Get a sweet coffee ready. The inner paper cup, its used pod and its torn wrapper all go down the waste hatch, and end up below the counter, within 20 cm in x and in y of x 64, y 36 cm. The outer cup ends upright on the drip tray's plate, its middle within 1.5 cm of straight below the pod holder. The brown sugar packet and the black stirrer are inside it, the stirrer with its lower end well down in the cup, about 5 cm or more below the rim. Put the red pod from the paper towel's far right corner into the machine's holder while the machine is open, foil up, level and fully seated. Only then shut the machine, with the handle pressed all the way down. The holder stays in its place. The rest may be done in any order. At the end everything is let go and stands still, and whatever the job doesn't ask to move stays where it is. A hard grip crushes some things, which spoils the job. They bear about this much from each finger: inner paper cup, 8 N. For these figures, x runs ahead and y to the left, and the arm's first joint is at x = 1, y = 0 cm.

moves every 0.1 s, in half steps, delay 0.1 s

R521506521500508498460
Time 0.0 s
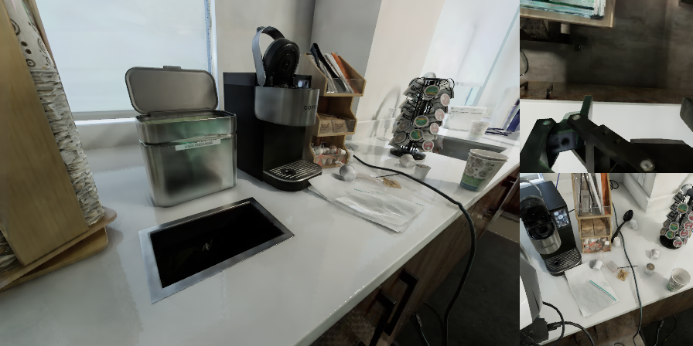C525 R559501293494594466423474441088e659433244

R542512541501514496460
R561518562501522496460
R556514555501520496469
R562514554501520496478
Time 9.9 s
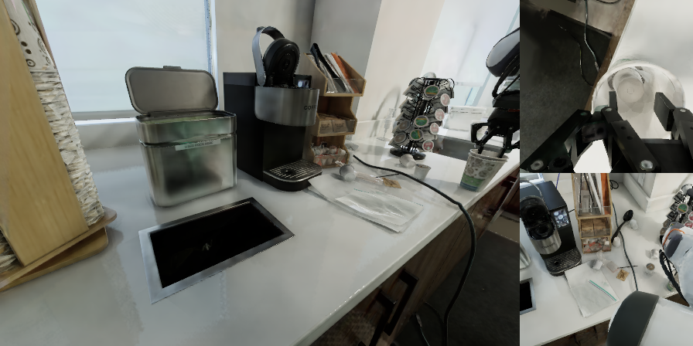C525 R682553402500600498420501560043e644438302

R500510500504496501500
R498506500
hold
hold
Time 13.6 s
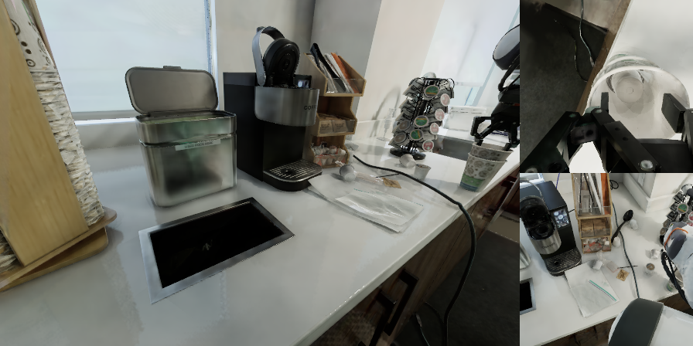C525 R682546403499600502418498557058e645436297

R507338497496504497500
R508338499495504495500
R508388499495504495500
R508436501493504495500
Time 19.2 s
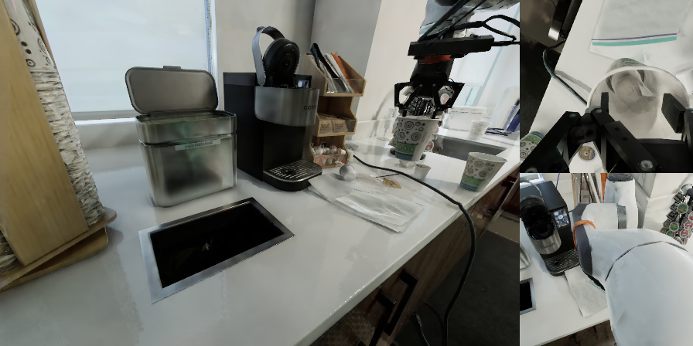C525 R604527387502600492415506552058e637430281

R429514487
R420516483
R433516488
R429518487504500499500
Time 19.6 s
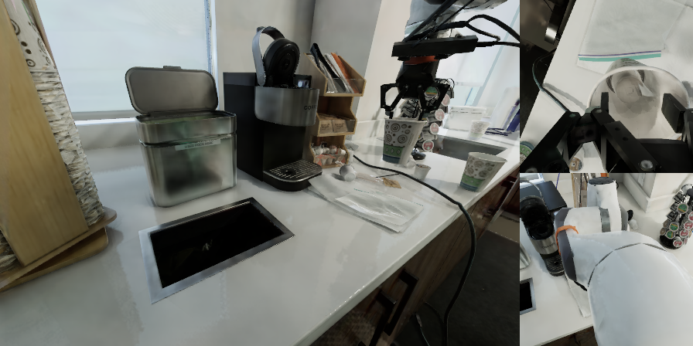C525 R594527383503600493414506551058e635430280

R425520486
R413522484
R429522491
R425522490504502501500
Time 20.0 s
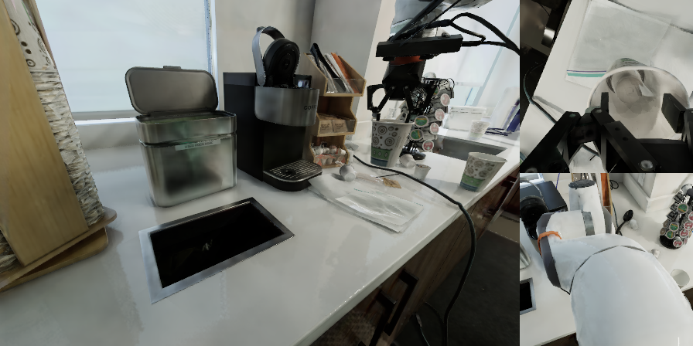C525 R583528379504600493413507550058e634431280

R421522490
R411522488504500503500
R424520492
R420520492
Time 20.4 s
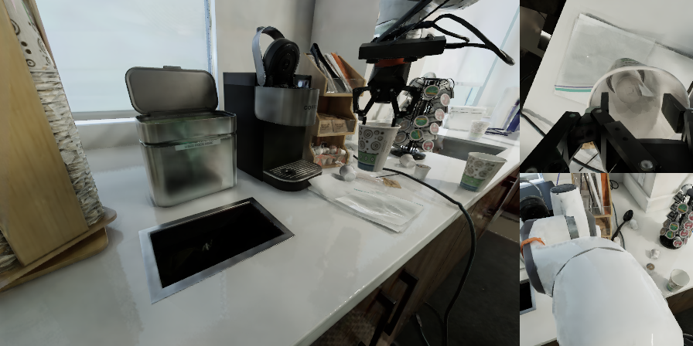C525 R573530374504600493413507549058e631431280

R414520491
R405520489504502503500
R418518495
R414518495
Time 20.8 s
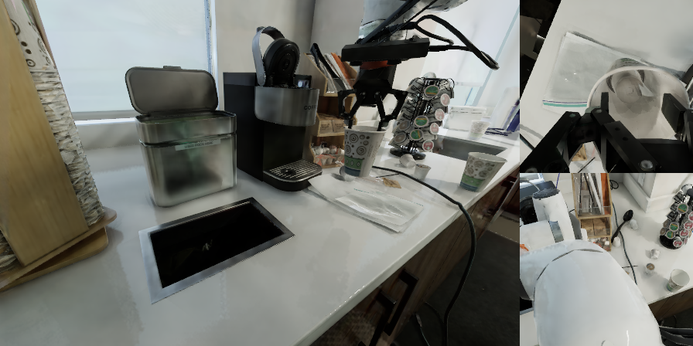C525 R562532369504600494412506548058e629431281

R412518492504502503500
R403520489
R416518493
R412518492504502503500
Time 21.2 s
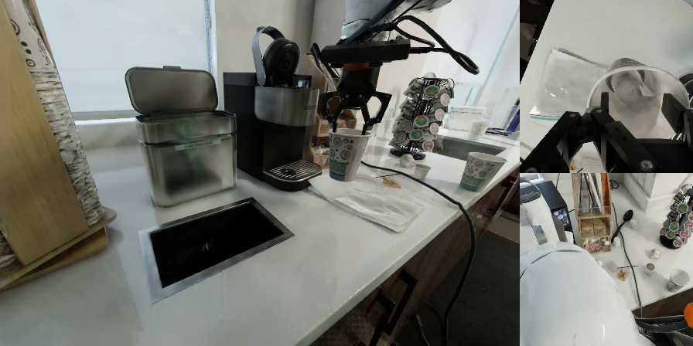C525 R552533365504600495412506547058e626432282

R410518492
R401520487504500503500
R416518493
R412520490
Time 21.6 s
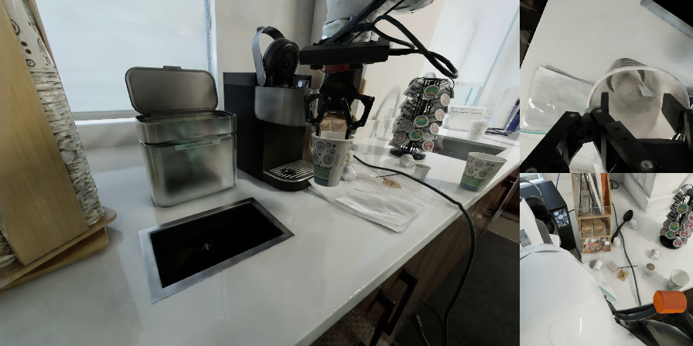C525 R541534360503600495411505546058e622433283

R410520492506502503500
R401520489506502503500
R416520493
R414520493
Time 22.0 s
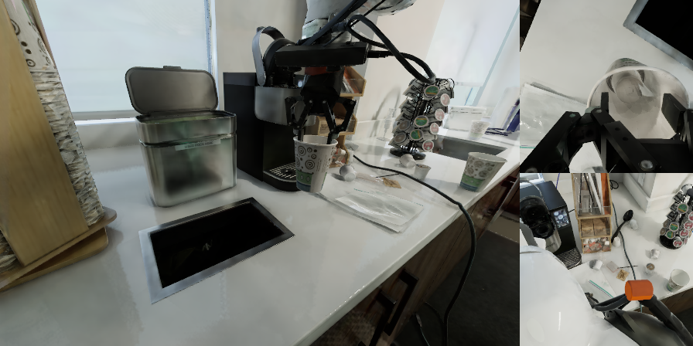C525 R530535355502600496411504546058e618435285

R410520494506500501500
R400520490506500501500
R416520495506500501500
R412522494
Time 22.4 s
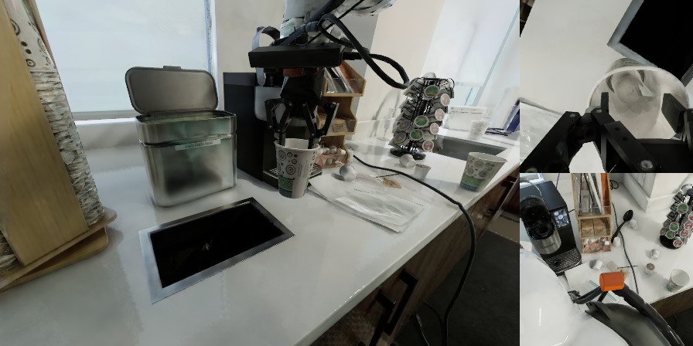C525 R519537350502600496411503545058e613437286

R408522494506500501500
R399522488506500501500
R414520493
R412524490
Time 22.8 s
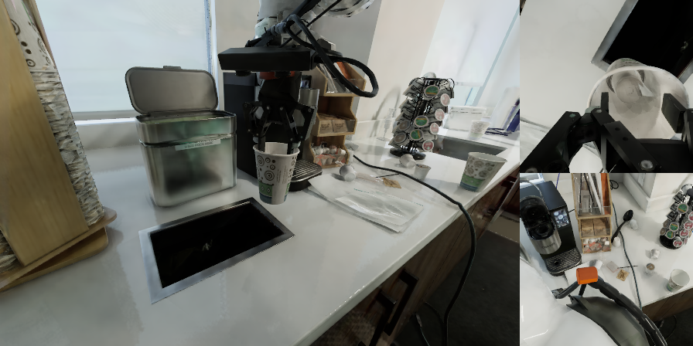C525 R508538346501600497410502544058e608440288

R410526490504500501500
R403530487
R416526491
R420542492
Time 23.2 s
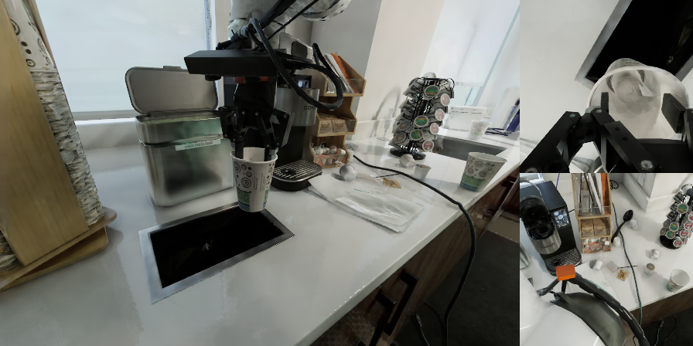C525 R496540340500600498410501543058e601444289

R428554493504502499500
R432560493
R443552499
R451550504
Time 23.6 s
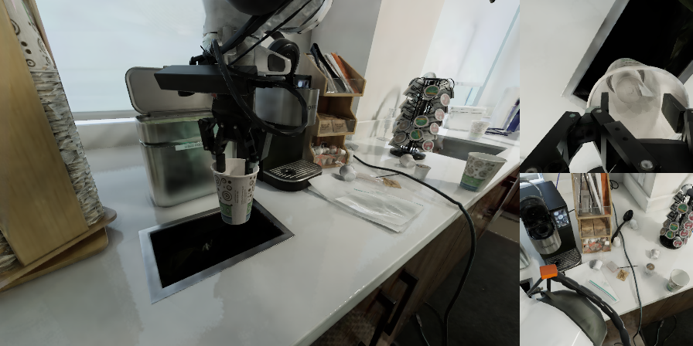C525 R490546337501600498410502543058e596448290

R460548510
R466546511
R468544511
R470540510
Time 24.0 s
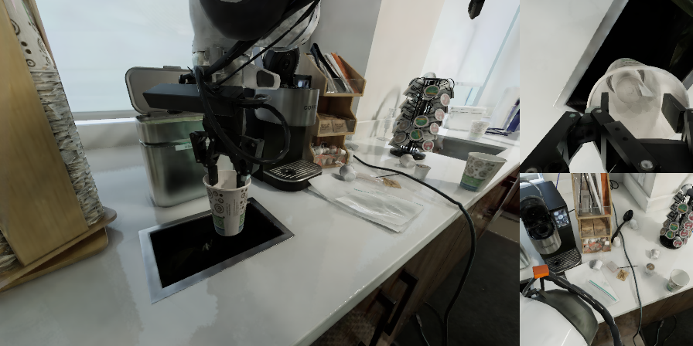C525 R487552336502600498410502543058e592451291

R470536510
R472532510
R472532512
R472532512
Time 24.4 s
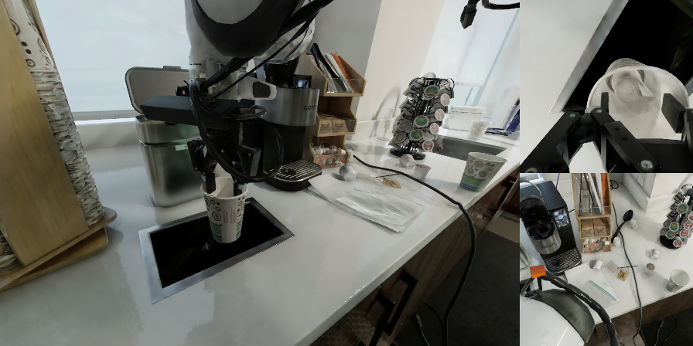C525 R486554335502600498410502543058e591452292

R474528512
R476524512
R477518515
R479514515
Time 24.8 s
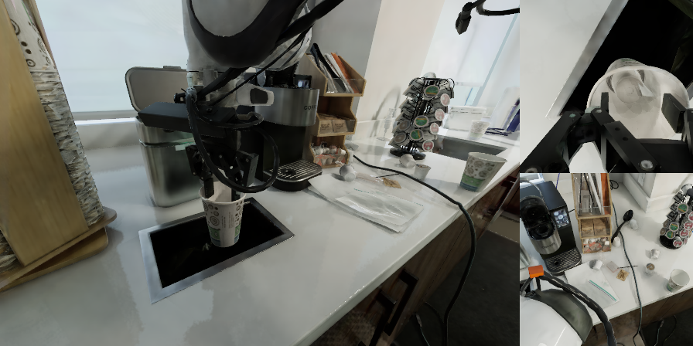C525 R485557335502600498410502543058e590453292

R479514515
R482514511
R487512508
R493506503
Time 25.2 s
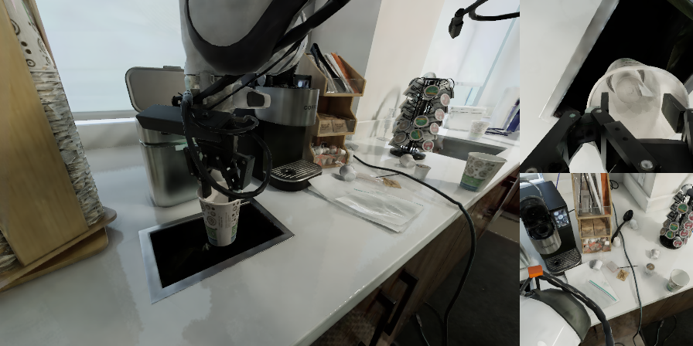C525 R483558336501600500410501544058e589455293

hold
R500496500
R502494498
R502496498
